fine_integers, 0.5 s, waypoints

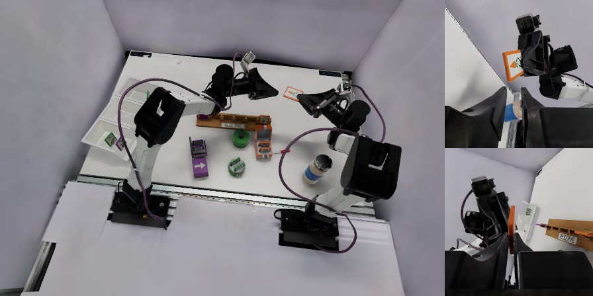R 389 -228 235, 73 68 3, 23 -20 -95, 5. L 397 -131 237, 26 -96 8, -51 -7 86, 19. Camera -198 5 891, 47 3 -88, 11 -99 2
38864,-22795,23467,-15588,4074,-8850,542,39707,-13138,23660,15139,-2072,6359,1934

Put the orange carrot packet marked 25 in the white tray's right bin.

38762,-22697,23492,-15579,4068,-8864,0,34013,-12132,16684,20205,-8137,7498,2000
